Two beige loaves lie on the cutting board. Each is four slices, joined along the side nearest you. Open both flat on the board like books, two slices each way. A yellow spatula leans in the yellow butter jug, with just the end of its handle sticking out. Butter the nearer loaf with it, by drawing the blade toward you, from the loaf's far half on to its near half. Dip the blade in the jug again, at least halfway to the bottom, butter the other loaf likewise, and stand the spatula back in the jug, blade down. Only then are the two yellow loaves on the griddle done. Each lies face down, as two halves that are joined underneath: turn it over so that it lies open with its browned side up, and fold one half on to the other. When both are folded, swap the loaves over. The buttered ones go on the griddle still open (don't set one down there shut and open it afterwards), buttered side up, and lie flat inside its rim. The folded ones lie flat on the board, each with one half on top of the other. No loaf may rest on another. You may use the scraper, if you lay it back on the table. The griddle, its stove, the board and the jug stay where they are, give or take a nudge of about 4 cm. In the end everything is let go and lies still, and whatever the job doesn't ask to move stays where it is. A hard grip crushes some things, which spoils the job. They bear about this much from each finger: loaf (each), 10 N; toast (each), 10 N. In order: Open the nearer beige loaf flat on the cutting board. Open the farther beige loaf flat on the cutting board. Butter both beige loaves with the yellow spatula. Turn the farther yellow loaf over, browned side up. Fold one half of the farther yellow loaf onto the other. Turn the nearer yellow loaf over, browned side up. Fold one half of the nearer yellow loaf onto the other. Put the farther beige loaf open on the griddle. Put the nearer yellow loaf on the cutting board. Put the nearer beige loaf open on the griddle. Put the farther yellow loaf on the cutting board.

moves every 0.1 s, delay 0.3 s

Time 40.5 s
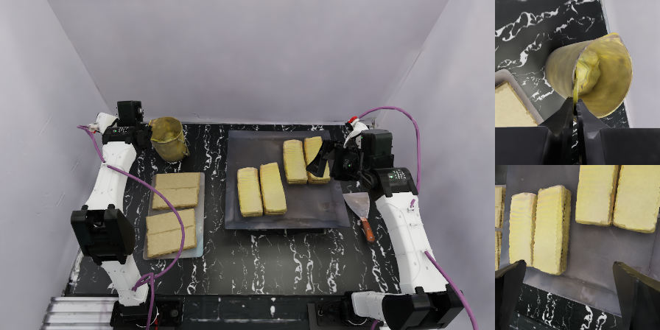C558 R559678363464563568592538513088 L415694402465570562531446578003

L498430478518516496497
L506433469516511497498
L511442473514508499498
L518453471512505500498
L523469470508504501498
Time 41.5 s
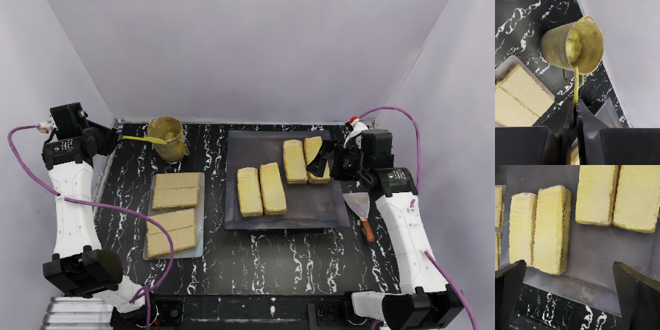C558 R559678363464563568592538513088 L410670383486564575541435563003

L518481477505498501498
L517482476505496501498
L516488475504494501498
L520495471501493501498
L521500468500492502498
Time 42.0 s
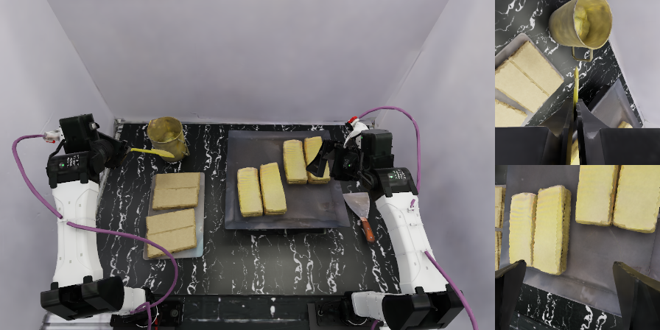C558 R559678363464563568592538513088 L419667371484565574546438564003

L517504469499489504498
L514511471497488504498
L512517474495485505498
L510521476495484505498
L508523477495483505498
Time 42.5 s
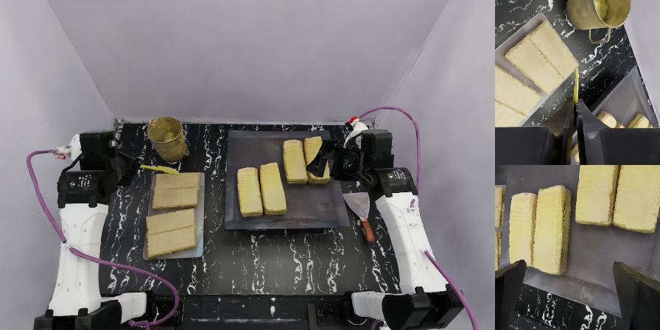C558 R559678363464563568592538513088 L428669357478569569548446569003

L507524478496481504498
L506521480498480503498
L506519484500481503498
L502513491502484501498
L500511494502485501498
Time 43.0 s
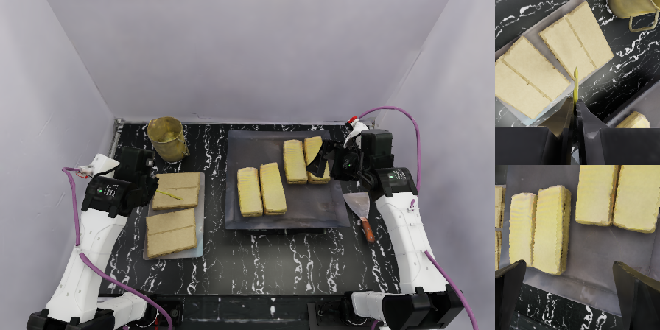C558 R559678363464563568592538513088 L436681345464576554544463582003

L500511497502486500498
L503512498502488501498
L504513499502489500498
L503510501502490500498
L502508502503491500498
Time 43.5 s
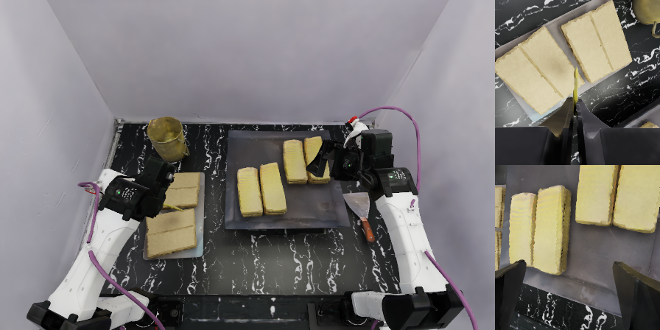C558 R559678363464563568592538513088 L438686339455577546536468588003

L502507502503492500498
L502508502502492500498
L502508502502492500498
L501507503502493500498
L501505504503494500498
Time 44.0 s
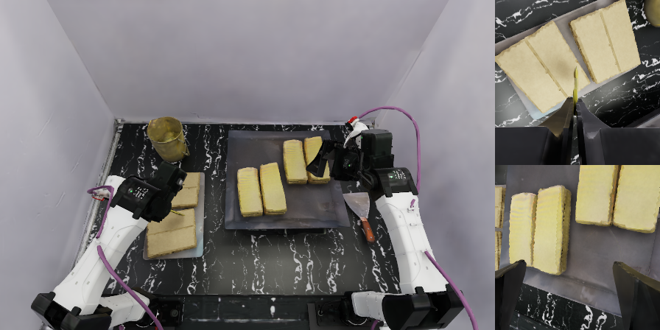C558 R559678363464563568592538513088 L439689337452577543531469590003

L500502505504495500498
L500501505504496500498
L499502506503496500498
L499502506503496500498
L499501505503497500498
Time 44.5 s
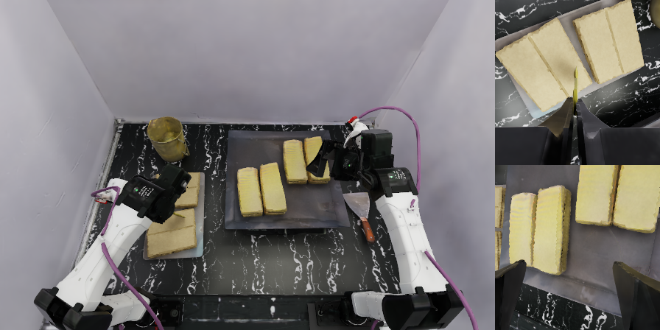C558 R559678363464563568592538513088 L440691337451577541528470591003

L500501505503498500498
L500500504
L501499503
L501499502
hold
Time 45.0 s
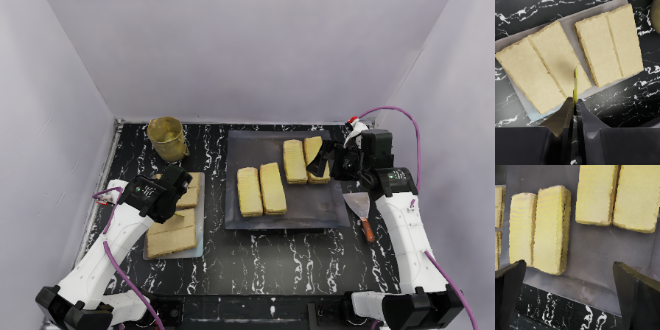C558 R559678363464563568592538513088 L439691337449576540526470592003

hold
hold
hold
hold
hold
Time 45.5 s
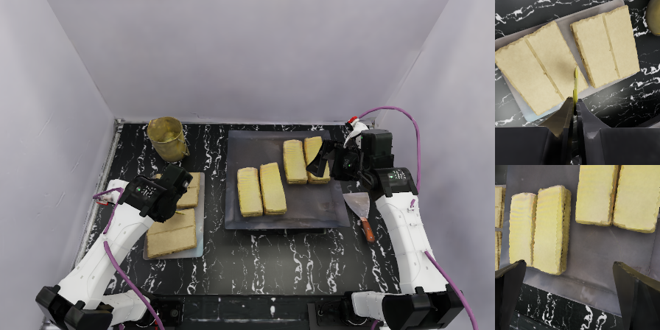C558 R559678363464563568592538513088 L439691338449576541525468591003

L500502499
L499504499500500501498
L499510499500499502498
L498514499501499503498
L498515497
L496516495
L497519493500500500498
L499522493
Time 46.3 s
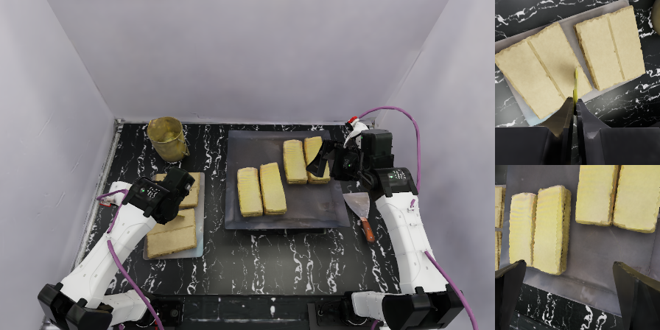C558 R559678363464563568592538513088 L439694337447575541526469591003

L499522489496503499497
L500521485494505499497
L499520481493507498497
L499519477491509499497
L497517473490512500497
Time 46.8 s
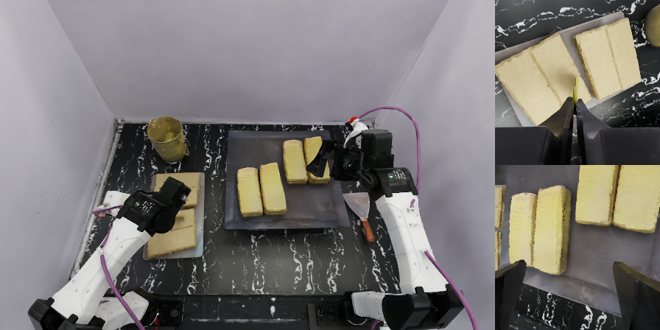C558 R559678363464563568592538513088 L435696335445570546526461588003

L495516468488513500497
L492514463486515501497
L491514460485516502497
L491514459485516503497
L490515459485515503497
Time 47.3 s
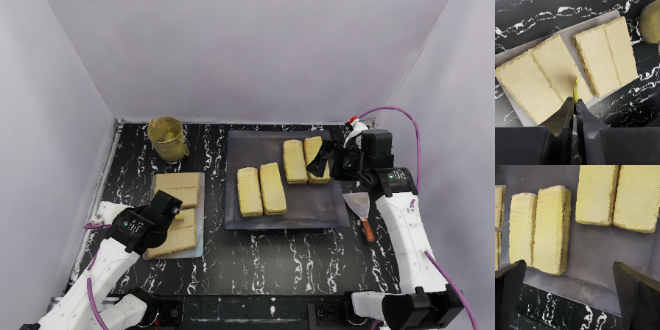C558 R559678363464563568592538513088 L433697330450568554530455584004

L489514459485515503497
L488514459486515503497
L489514459485515504497
L490514460485516504497
L493501468486514504497
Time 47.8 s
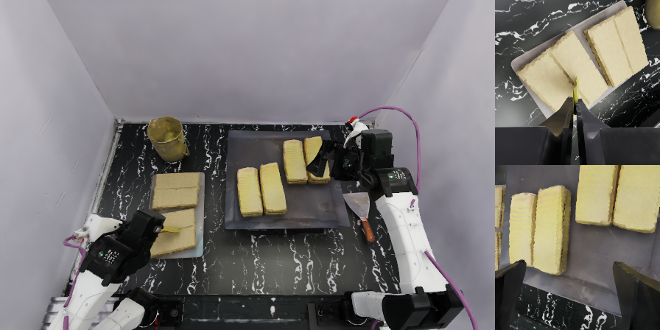C558 R559678363464563568592538513088 L429696320457568559539455580004

L497490477486513503497
L501476485487512503497
L502465490489512502497
L504458497493510500497
L504456499496509499497
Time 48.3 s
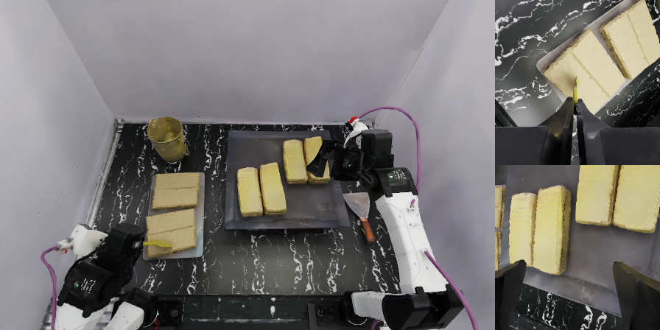C558 R559678363464563568592538513088 L425694311459570559547460579004

L505470498497508498497
L506484497497507498497
L506496496497506498498
L507497497498505497498
L507496500499504497498
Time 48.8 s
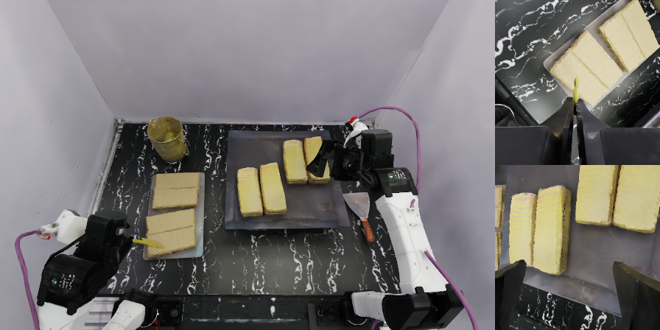C558 R559678363464563568592538513088 L424680310461572557553467578003

L507495501500504497498
L506495502500503497498
L504497502500502498498
L502499501
hold
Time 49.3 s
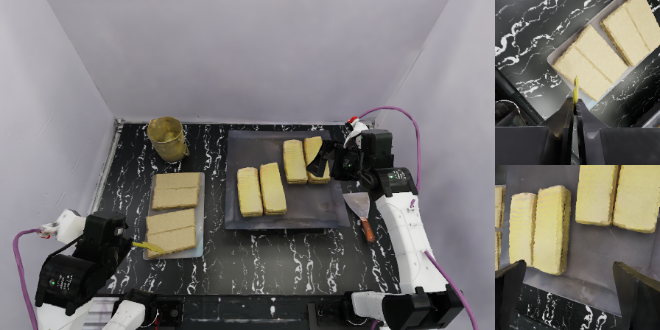C558 R559678363464563568592538513088 L425680309463573557555468577003

hold
hold
hold
L499496508502499500498
L499493516504499499498
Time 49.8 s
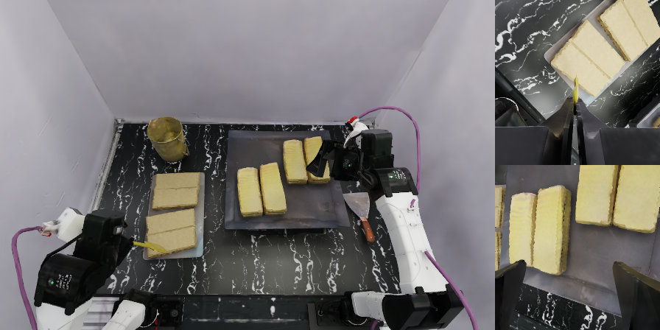C558 R559678363464563568592538513088 L426680310465574557556467576003

L499488530507498499498
L500484543510499498498
L502482549512500497498
L502479553514500497498
L502477553515500497498
L502474554517500497498
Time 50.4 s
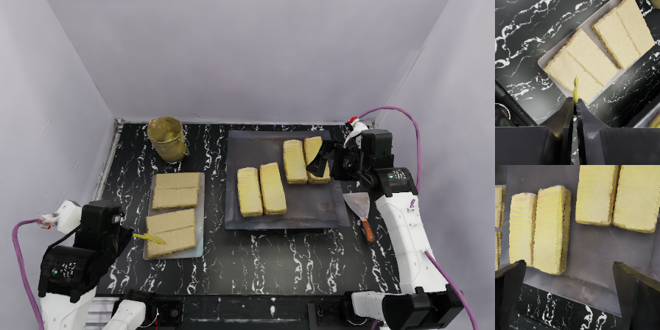C558 R559678363464563568592538513088 L424678318463573558552465578003

L501478541514500497498
L501478542514499497498
L501476542515499497498
L501473549516498497498
L501479540514499498498
